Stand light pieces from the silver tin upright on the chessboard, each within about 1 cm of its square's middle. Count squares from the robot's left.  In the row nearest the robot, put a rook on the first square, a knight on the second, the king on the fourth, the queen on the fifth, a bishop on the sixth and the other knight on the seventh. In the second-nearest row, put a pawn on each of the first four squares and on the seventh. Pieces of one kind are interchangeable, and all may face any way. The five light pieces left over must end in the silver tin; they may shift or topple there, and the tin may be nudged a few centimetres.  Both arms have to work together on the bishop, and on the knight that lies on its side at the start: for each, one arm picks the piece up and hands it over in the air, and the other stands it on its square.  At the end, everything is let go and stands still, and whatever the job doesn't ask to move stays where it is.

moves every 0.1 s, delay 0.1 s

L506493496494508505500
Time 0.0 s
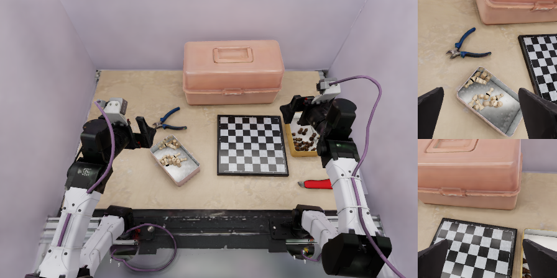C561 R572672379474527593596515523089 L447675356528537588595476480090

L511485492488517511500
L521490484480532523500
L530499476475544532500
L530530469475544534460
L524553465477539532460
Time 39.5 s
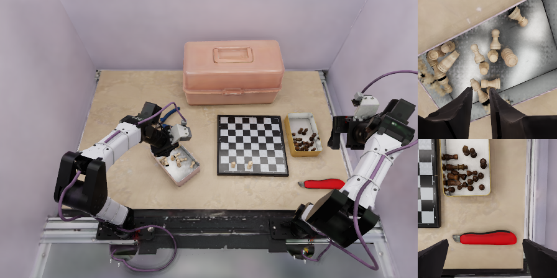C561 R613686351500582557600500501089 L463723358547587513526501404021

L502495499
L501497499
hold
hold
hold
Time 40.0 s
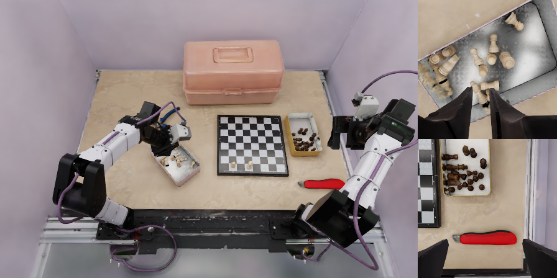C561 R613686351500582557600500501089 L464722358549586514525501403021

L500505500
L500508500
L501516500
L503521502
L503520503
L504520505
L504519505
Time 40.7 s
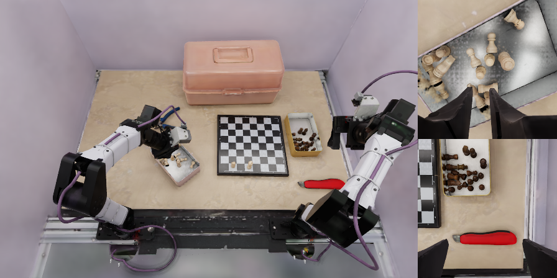C561 R613686351500582557600500501089 L464725357549586514525501403021

L504519504
L503518503
L503517503
L503517502
L503517502
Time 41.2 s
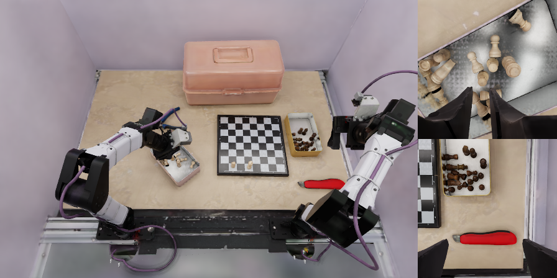C561 R613686351500582557600500501089 L464730358550585515525502403021

L503515501
L503512501
L503510500
L502509500
L501509499497499501500
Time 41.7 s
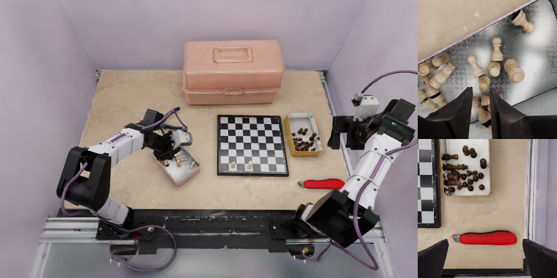C561 R613686351500582557600500501089 L465732359550585516525503403021

L501509499497499501500
L501509499497499501500
L501507499
L501504500
hold
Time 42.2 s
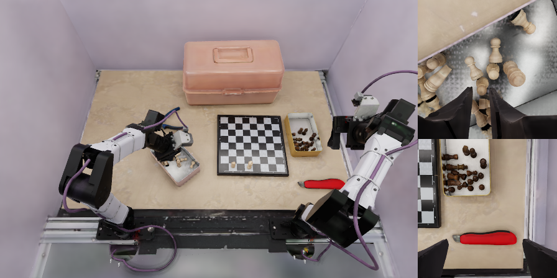C561 R613686351500582557600500501089 L465734358550586514525501403021

hold
hold
hold
hold
L499500500500500501486
L499500500500500501486
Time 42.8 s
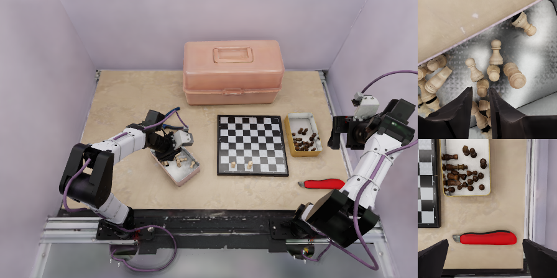C561 R613686351500582557600500501089 L466734359550586514526501403016

L499500500500500501490
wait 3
L498496499
L497491499
L495480498
L493469497
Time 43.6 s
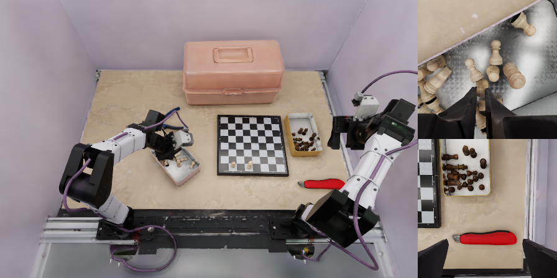C561 R613686351500582557600500501089 L466734358549586513526500403010

L492456497
L493445499503500499491
L493445499504500499491
L493451497
L508461495501498499491
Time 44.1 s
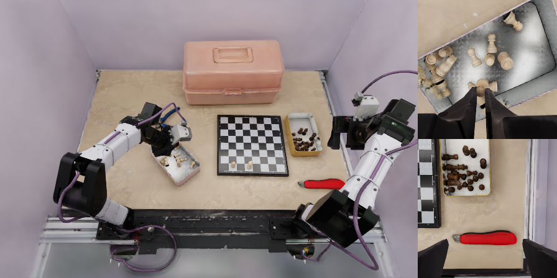C561 R613686351500582557600500501089 L464720357549586514526501403010

L524467495500496500491
L552473497500492499491
L574475499500489499491
L593483503500483498491
L603489509500478498491
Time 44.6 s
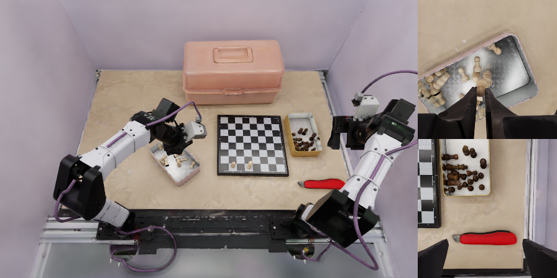C561 R613686351500582557600500501089 L484712354547588513527499404010

L607492513501475498491
L607489515503473497491
L595488517504474496491
L583489515503476495491
L556495513502481496491
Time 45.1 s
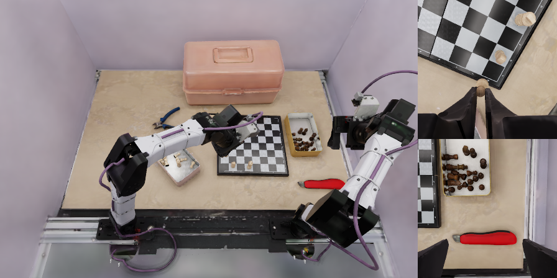C561 R613686351500582557600500501089 L526714354543588521545499411010

L536501510502485498491
L513507509501489499491
L505508508502492499491
L503511509503495498491
L503516508503497497491
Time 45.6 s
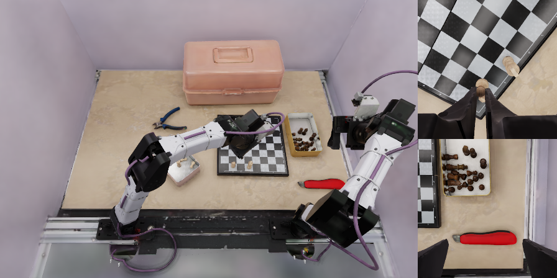C561 R613686351500582557600500501089 L534719356539588525555499417010

L503522507503498497491
L505522508503498497491
L507517509503498496491
L507513510503498496491
L506507510503498496491
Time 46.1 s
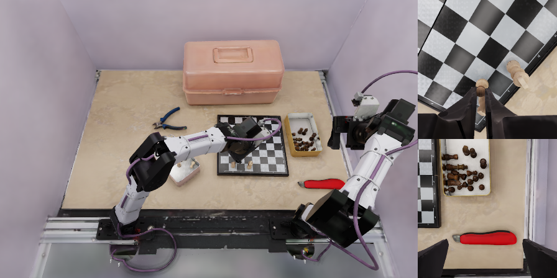C561 R613686351500582557600500501089 L533728355538589525556499417010

L506502509503498496491
L505498508503499497491
L504498507503499497491
L503498507502499498491
L502498507502499498491
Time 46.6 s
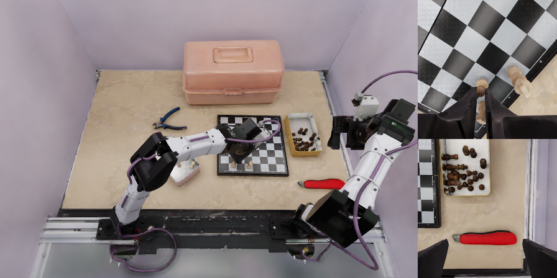C561 R613686351500582557600500501089 L534729355540588526556499417010

L502497506
L502498504
L501498503
L500499502
hold
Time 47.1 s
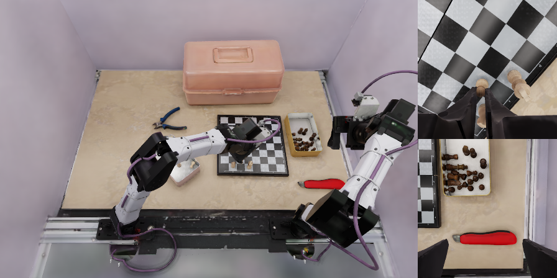C561 R613686351500582557600500501089 L535729356541587528556500417010

hold
L499502501
L499504501
L498505502
L498507502
L497507501
L498506501
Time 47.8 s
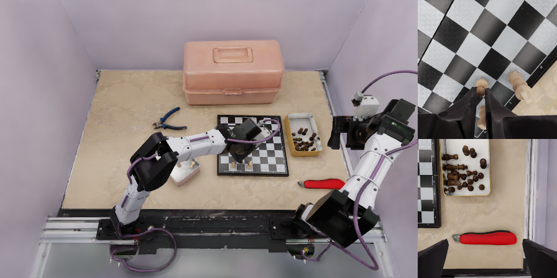C561 R613686351500582557600500501089 L535730357542587528556500417010

L498505500
L499503500
L498503500500500501520
L498503500500500501520
L498503500500500501518
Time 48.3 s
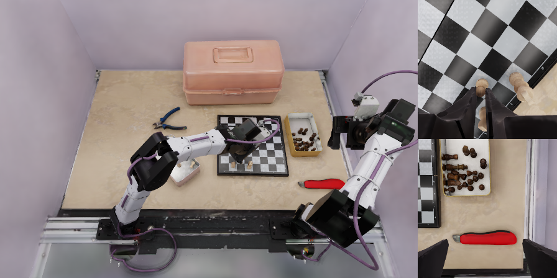C561 R613686351500582557600500501089 L535730357541587528557500418027

L498503500
hold
hold
hold
L500492501
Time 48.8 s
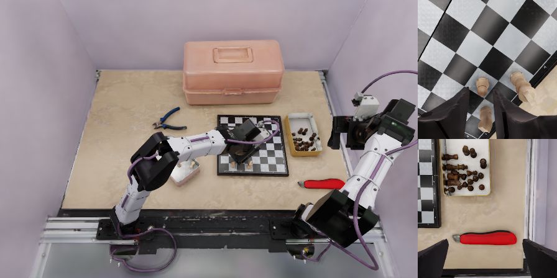C561 R613686351500582557600500501089 L534731357541587528557500418029

L500485501
L500467500
L501448500
R495499500500499499500 L501422501
R490498500 L498405500501499498500
R476498499499496500500 L481394495500496500500
R463497499499494500500 L465389491499494501500
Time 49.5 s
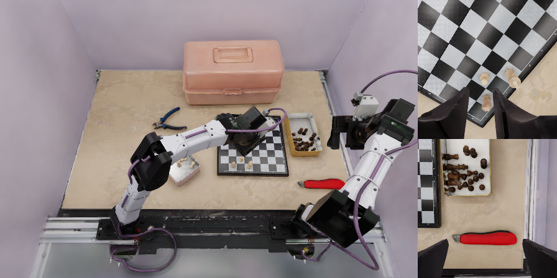C561 R612686351499582557600499502089 L537712359542586530557500418029

R445498497499491500500 L440407487498489502500
R434501493498490501500 L421424484498485502500
R422503491496489501500 L401454481497479503500
R416505491496490501500 L394471482499476501500
R408504492495489500500 L389486484501473499500
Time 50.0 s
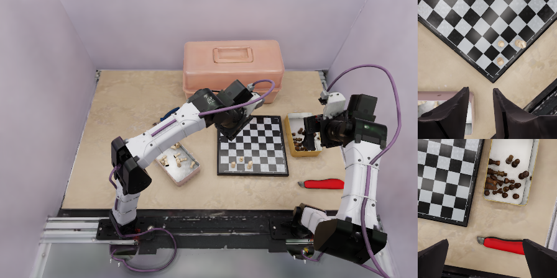C561 R583684352486582556596498527089 L512685357535587536570501429029

R406504493495491500500 L389492488503472497500
R403500497496492499500 L390492492506470495500
R401496503498493499500 L391491495507470494500
R398494508500493499460 L394492494507471494500
R396495510502492500460 L396494494507473496500
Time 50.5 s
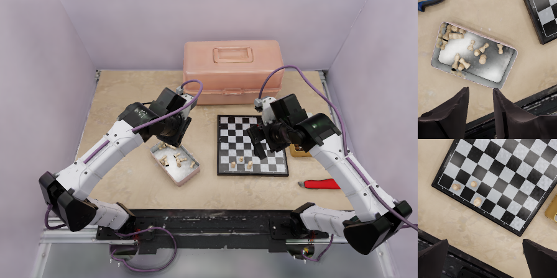C561 R540686347473587541583500555078 L465686352518585549593502463029

R396505512503491501460 L406497492506477497500
R396514512503490502473 L415500490504482498500
R400527512503490502478 L431500490503488498500
R403535513503489502489 L443500492502492498500
R412542513504490503500 L463499494502498498500
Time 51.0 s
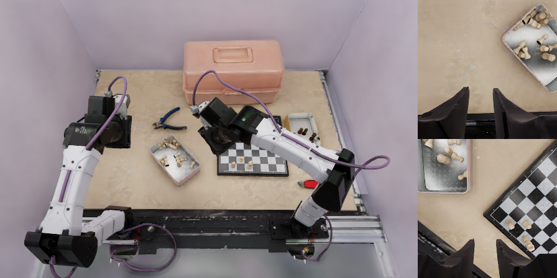C561 R500696347468589532570500571026 L426686349497583556600503500029

R418546514504490504500 L477498495503501498500
R432546512504492504500 L494497497503505498500
R440543512504492505500 L503496499503506497500
R456535510504494505500 L508495500504506497500
R467528508504495506500 L508496500504505498500
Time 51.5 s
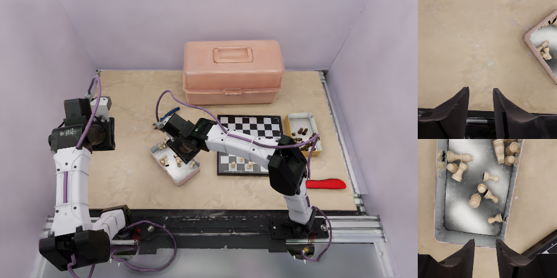C561 R478718350466590528563499577025 L419687348496583556600502503029

R478513506505497505500 L507497500503504498500
R484504504504497505500 L507497500503503498500
R491503501503498502500 L507496500503503498500
R494504499502498501500 L507496500503503498500
R496505498 L507495500503503498500
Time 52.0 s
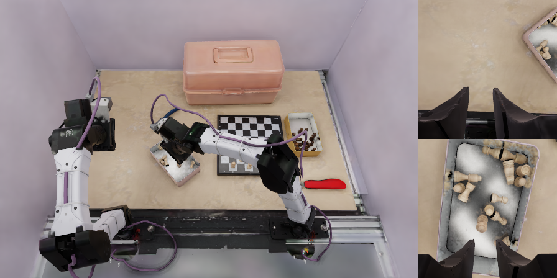C561 R473720352461587530563500578025 L419688348497583556600502502029

R497505497 L507495500503503498500
R498505497 L507495500503503498500
R499505498 L506495500503503498500
R500503500 L505496500502502499500
R501502501 L503498500
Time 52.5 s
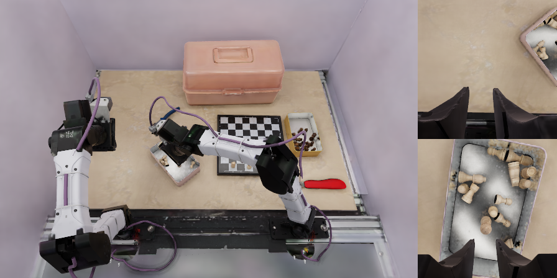C561 R471722351460587530561500579025 L420687348499582558600501501029

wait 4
R500502502
R500505502500500499500
R499511503501500498500
R499515503
R499513503
R498511503
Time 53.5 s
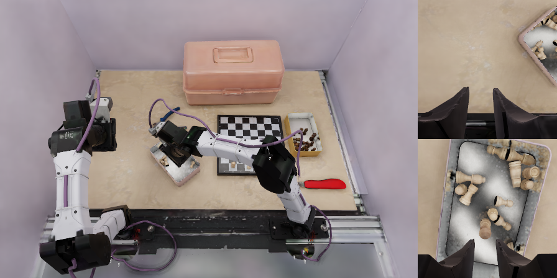C561 R471725351462587530561499579025 L420687348499582558600501500029

R497508503
R497508503
R498509502
R499507502
R498506502
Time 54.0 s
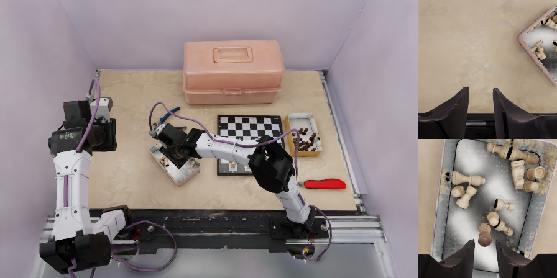C561 R471729352462588530561499580025 L420687348499582558600501500029

R498506503
R499505502
R500503502
R500502502
hold
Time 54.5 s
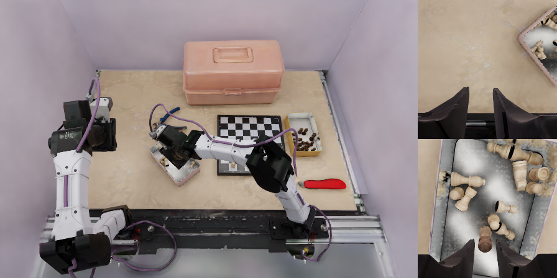C561 R471731352462587530560499580025 L420687348499582558600501500029

hold
hold
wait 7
R500498501500500500483
R500498501500500500483
R499498501500500500488
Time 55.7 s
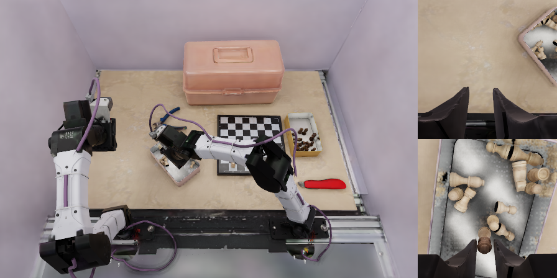C561 R471731352462587531561498580018 L420687348499582558600501500029

R499498500500500500493
R499498500500500500493
R500499500500500500493
R501494499
R501490498
R501479495
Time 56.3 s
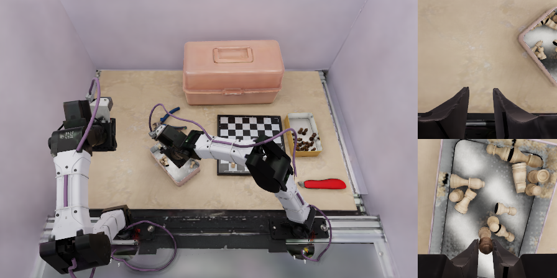C561 R470731353462587531561498580015 L420687348499582558600501500029

R502470493
R503460489
R503452486
R505448484
R507444483
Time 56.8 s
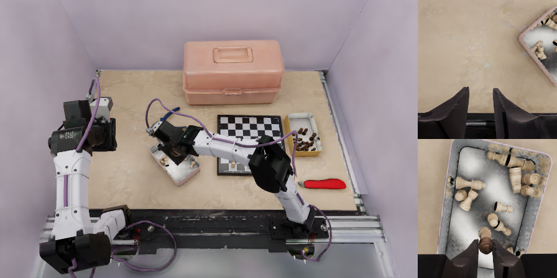C561 R469722352463588531560497580015 L420687348499582558600501500029

R523442485500499501490
R538440487500498501490
R564450489499495501490
R584463491499492501490
R605484494498489500490
